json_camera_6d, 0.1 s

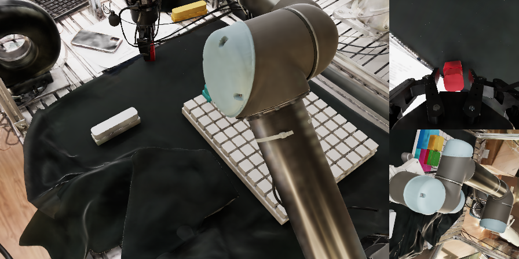R -138 -240 1033, -1 61 80, -9 79 -60, 56. Camera 716, 2 -60 -80
{"arm": {"position": [-0.138, -0.240, 1.033], "rotation": [0.996, 0.079, -0.045, -0.090, 0.792, -0.604], "gripper": 0.056}}

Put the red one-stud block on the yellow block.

{"arm": {"position": [-0.138, -0.240, 1.034], "rotation": [0.996, 0.082, -0.043, -0.092, 0.794, -0.600], "gripper": 0.056}}
